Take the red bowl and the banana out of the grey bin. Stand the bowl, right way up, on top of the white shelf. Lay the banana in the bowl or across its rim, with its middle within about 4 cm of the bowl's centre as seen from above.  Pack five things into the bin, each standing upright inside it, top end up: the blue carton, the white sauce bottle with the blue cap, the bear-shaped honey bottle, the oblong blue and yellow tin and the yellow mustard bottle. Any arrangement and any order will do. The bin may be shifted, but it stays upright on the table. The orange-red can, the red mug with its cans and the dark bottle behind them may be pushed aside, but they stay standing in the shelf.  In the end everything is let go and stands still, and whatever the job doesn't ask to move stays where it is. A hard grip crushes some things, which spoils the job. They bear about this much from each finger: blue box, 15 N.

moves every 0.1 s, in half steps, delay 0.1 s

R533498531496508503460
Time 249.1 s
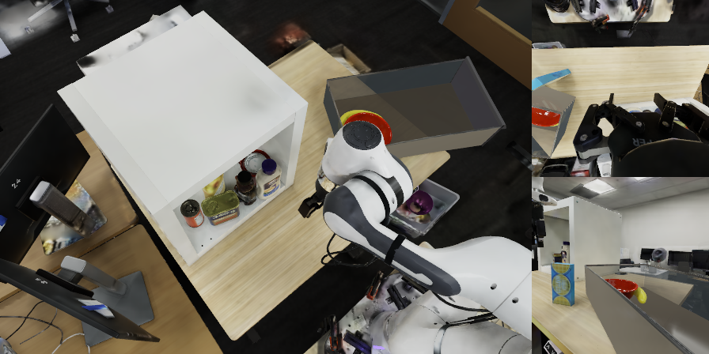C563 R538731345491600501420494440088e620660251

R564498563494514506460
R604496602491524509460
R631494628491528509465
R642492643490530511474
R643492645490530511483
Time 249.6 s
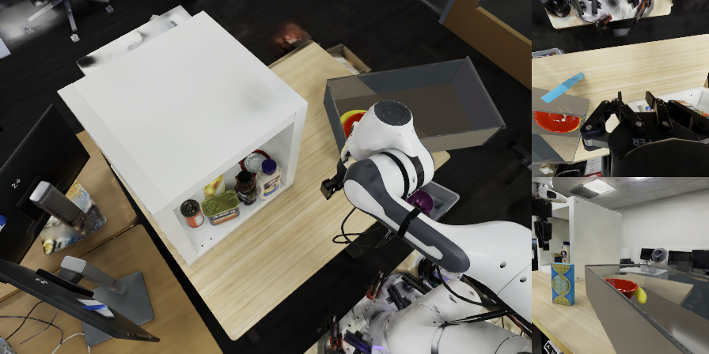C563 R552731358485599499414487451052e619659254

R637492643491528509492
R630494639489528508500
R622494637488528510500
R619492635489528512500
R620494638488528514500
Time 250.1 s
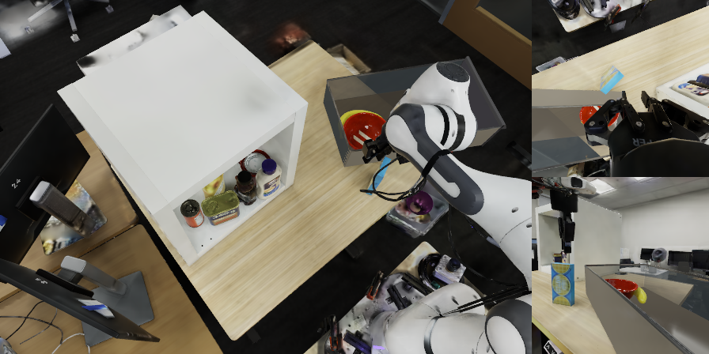C563 R579730383478598498407478471039e614656266

R620494640490526515500
R621498643491526513500
R622502646491526513500
R613512641492526511500
R604518636493524510500
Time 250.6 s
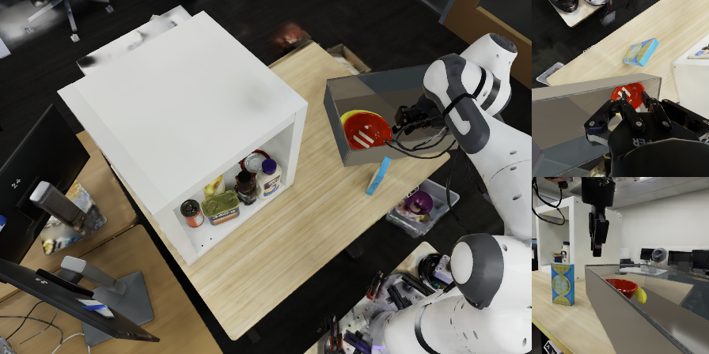C563 R603730406467594499406467491039e607657288

R575538614494518506500
R548552593495512504500
R510556555
R483552523497498501500
R476532508
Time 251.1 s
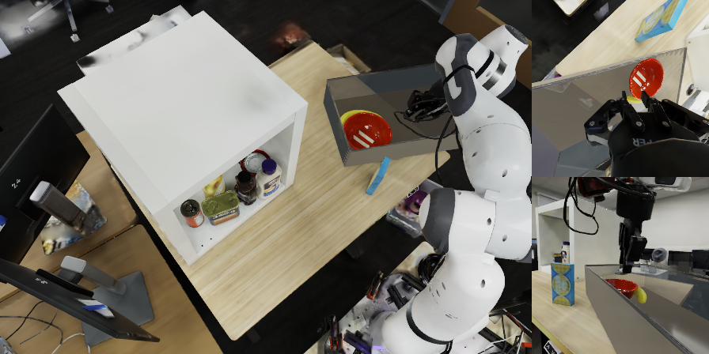C563 R615739422464593500407464503039e601663309

R477514501
R483504502506498501500
R490502502506500501500
R494502499506500501500
R495500497505500503500
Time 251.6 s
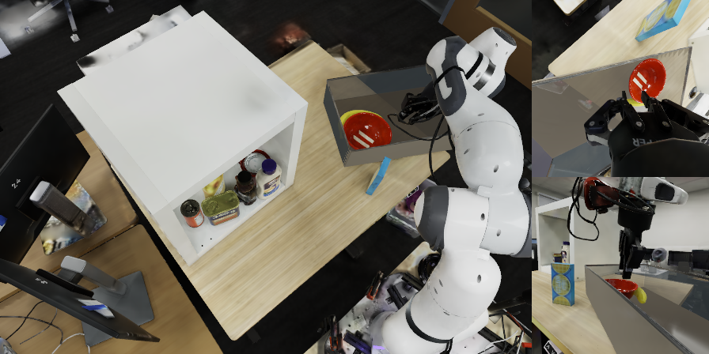C563 R612742423464593498407464501039e600664311

R495500497
R495498497
R495498497
R493496496
R493496496
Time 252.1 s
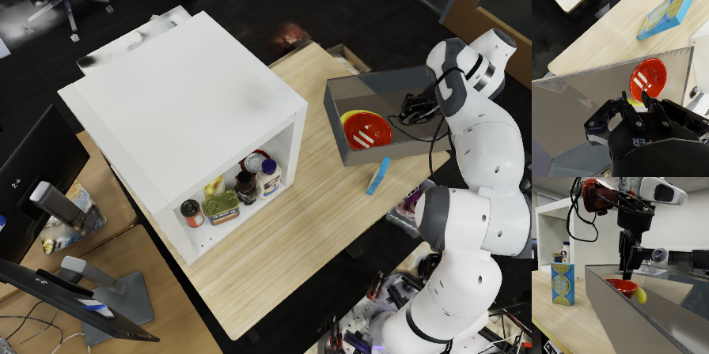C563 R612743423464593499407464501039e600664310

R494496499
hold
hold
hold
R503502504
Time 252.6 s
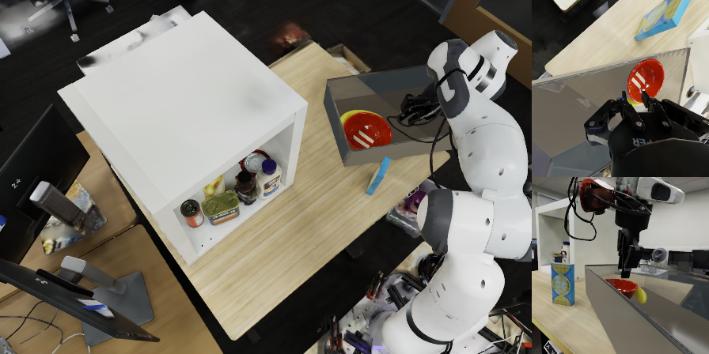C563 R611742422463593500407463500039e600663309

R488552505
R474602507
R466622505
R464620504
R476586503
R486552504
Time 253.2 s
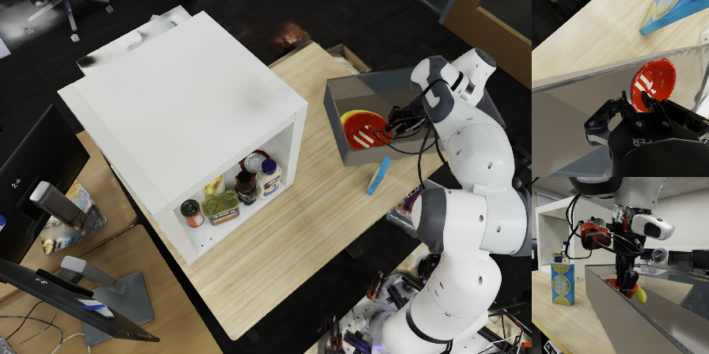C563 R605758422463593500407463501039e599664310

R497528505
R502516505
R503510506
R503508506
R503506506
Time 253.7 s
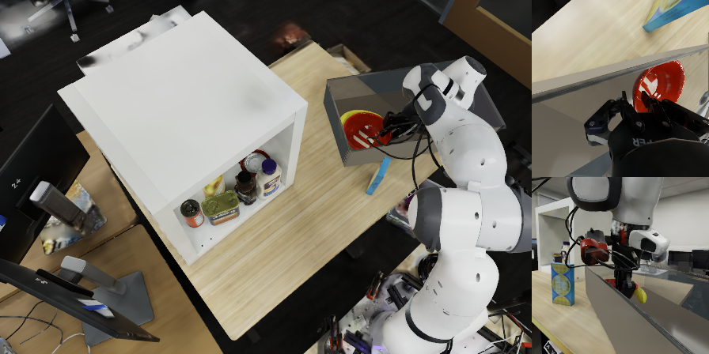C563 R604763422463593500407463501039e597665312

R503506506
R503506506499500497460
R503506506499500497460
R503506506499500497463
R503504506499500497472
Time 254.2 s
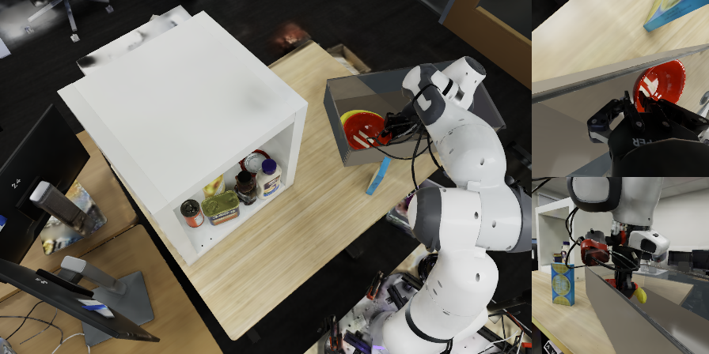C563 R604763422463593500407463501023e597665312

R503500504500500500482
R503498504500500500491
R504498505500500500492
R504498502500500500492
R504500502500500500492
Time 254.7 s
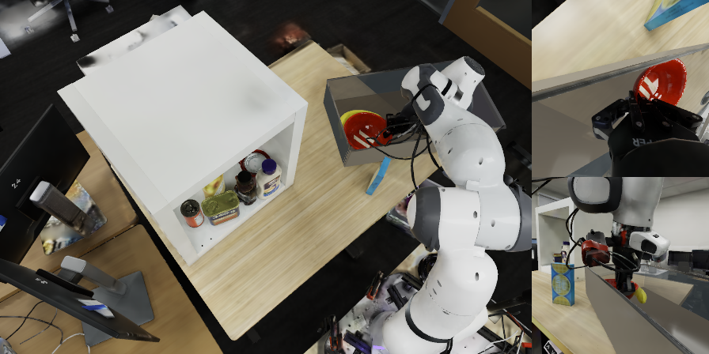C563 R604764423463593500407463501007e597665312

R504500502
R504500502
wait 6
R504470502
R509442505
R513432509498504499492
R518430509498506499492
R521426511496510498492
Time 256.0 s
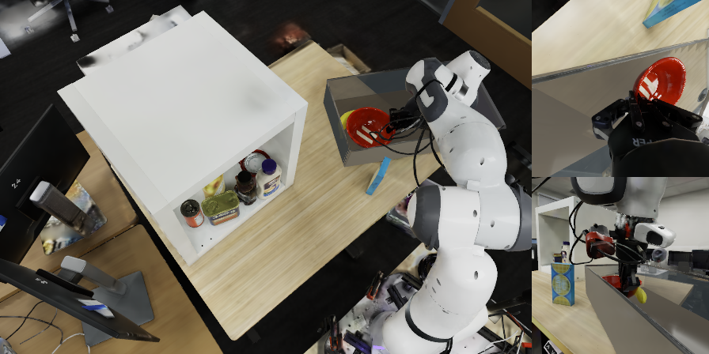C563 R606759425463593502407463500007e598665313

R522420509495512497493
R509386509495518497493
R496358507495524497493
R450332483495530497493
R411316455496532500493
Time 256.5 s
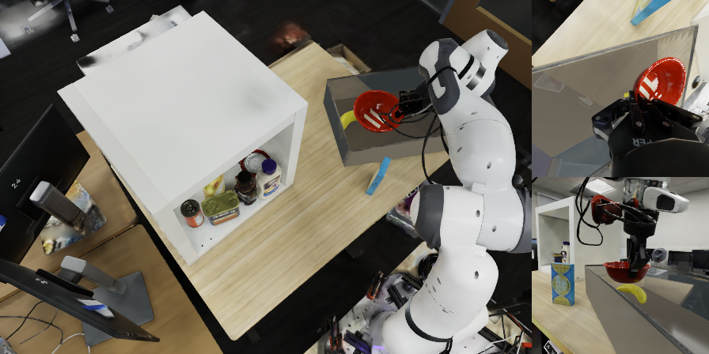C563 R608742430463593505408463509007e599664311

R387314431496530500493
R382320415497528501493
R387332409497528501493
R396344406497528501492
R399350408497528501493
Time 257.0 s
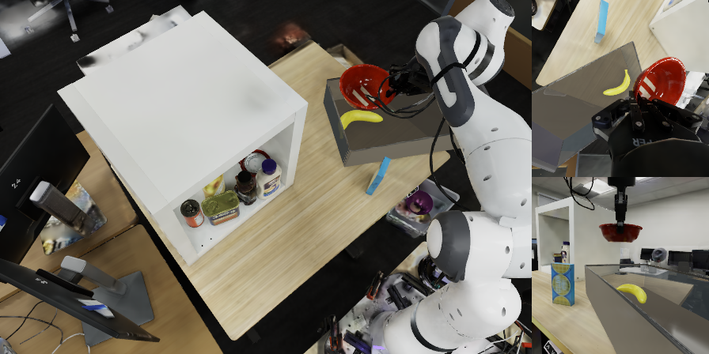C563 R589710422465593511410463525007e601658297

R400354411498528499493
R402356412498528499493
R403356415496528498493
R404356416496528498493
R404358420497528496493
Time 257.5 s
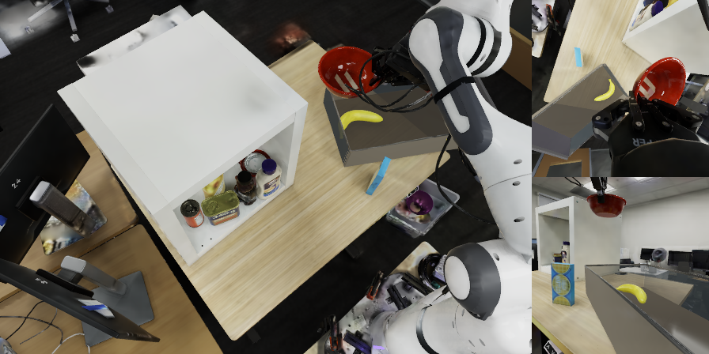C563 R568683409465593515415462538007e604656285

R403360422499528497493
R401362423499528497493
R393374419499528497493
R388384416500528496493
R376414414498526495493
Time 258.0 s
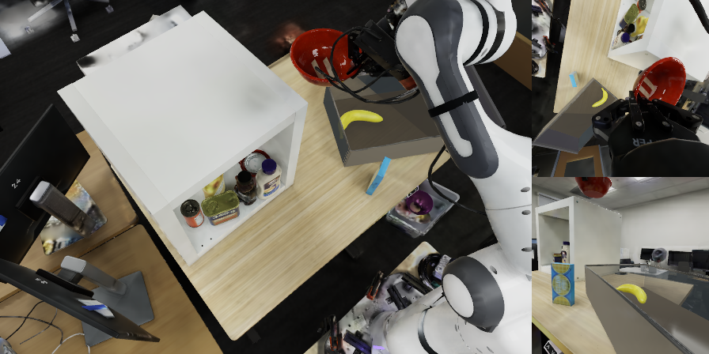C563 R547658394467592519422462549007e601656283

R365438413498524495493
R355472410500522496493
R352494408500520496493
R360506417502516496493
R369504431503516499493
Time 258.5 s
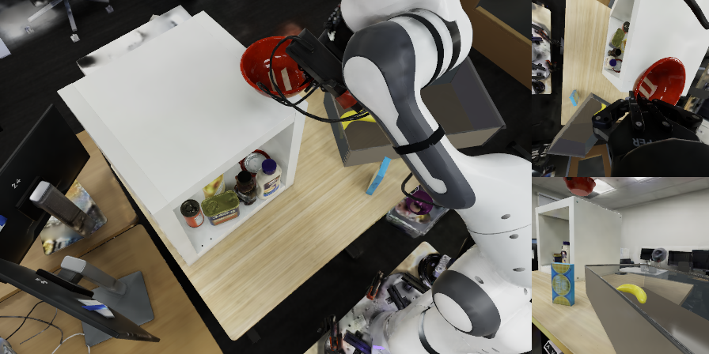C563 R519651376471593520425465556007e595656284

R395502463504514500493
R413500488505512503493
R451516508505508503493
R478532516505508503493
R502534513506508501493
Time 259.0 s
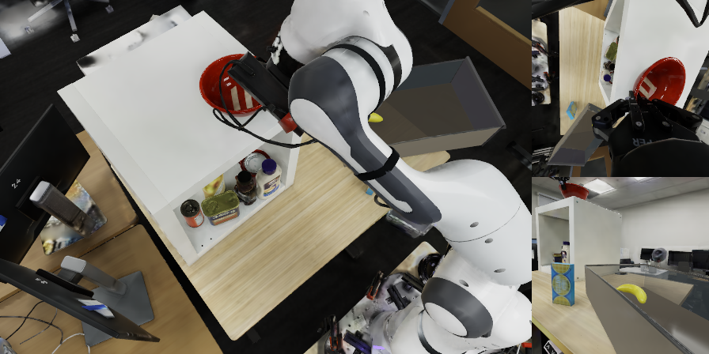C563 R501655369472594521427465559007e590657285

R516532504504506500493
R522524496504506500493
R523516490505506503493
R523506487505504503493
R521504486506504501493
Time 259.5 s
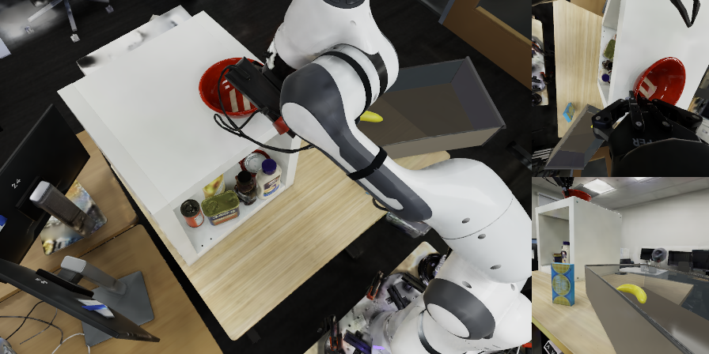C563 R500660372472594521428465560007e591656284

R518502487504504500493
R517502489504504500493
R515502490504504500493
R515502490504504500493
R512502490
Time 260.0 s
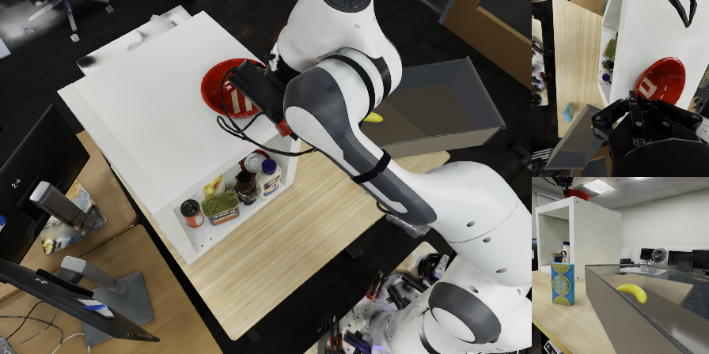C563 R501660372472594522428465559007e592656282

R509504491
R502504492
R497506496
R494504499
R495502502
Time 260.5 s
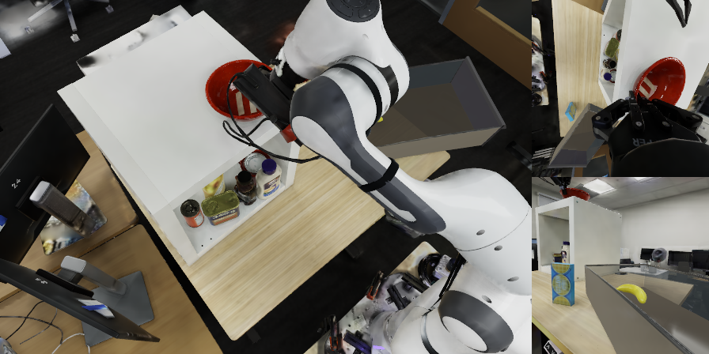C563 R503661370472593524429464560007e595655280

R496498503
R498498504
R498498504
R498498504
R498498504
R498498504
R498498504
R498498504
R498498504
R498498504
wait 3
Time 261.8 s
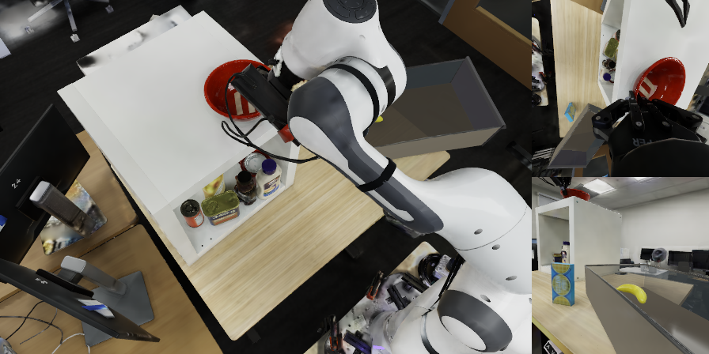C563 R502661370472593524429463560007e595655280

hold
R504498497
R504500497
R504500497
hold
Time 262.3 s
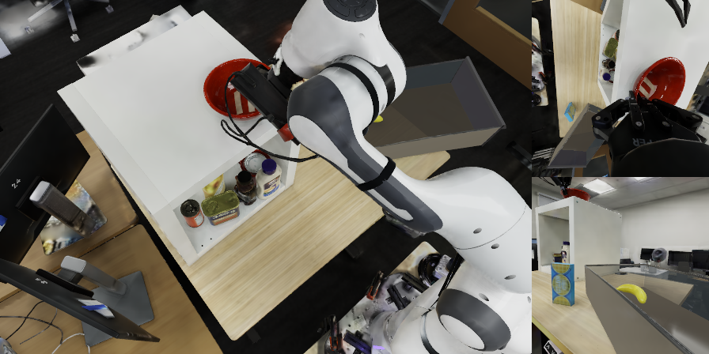C563 R502660371472593524429463560007e594656280

hold
hold
hold
R501500498500500500528
R501500498500500500528
R501500498500500500526
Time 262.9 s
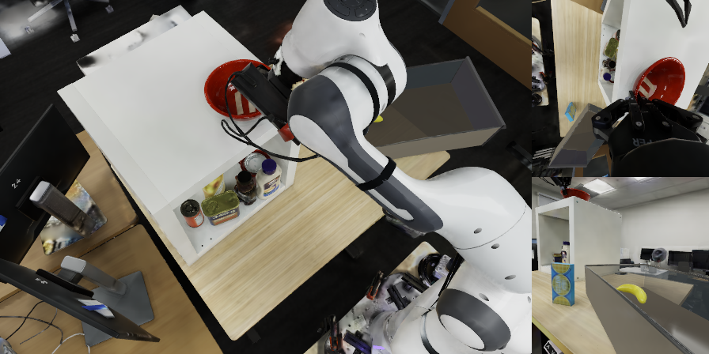C563 R503660371472593524429464560012e594656280

R501502498500500500518
R509476491500500500509
R517448484
R534422482
R544410485
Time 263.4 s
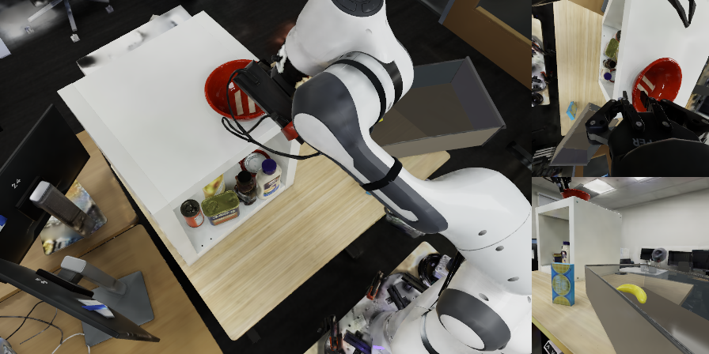C563 R504656369472593524429463560035e594656280

R569446516503504499500
R587486546503504499500
R607544584502506492500
R622586603498506487500
R620618611495506484500
